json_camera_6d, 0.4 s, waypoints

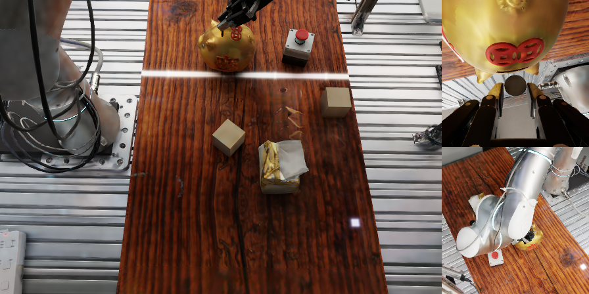R 4 -320 841, -71 36 60, -5 83 -55, 24. Camera 803, 0 -38 -92
{"arm": {"position": [0.004, -0.320, 0.841], "rotation": [0.700, 0.427, 0.573, -0.054, 0.831, -0.554], "gripper": 0.024}}

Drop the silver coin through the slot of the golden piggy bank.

{"arm": {"position": [0.009, -0.319, 0.844], "rotation": [0.702, 0.425, 0.571, -0.053, 0.831, -0.554], "gripper": 0.000}}
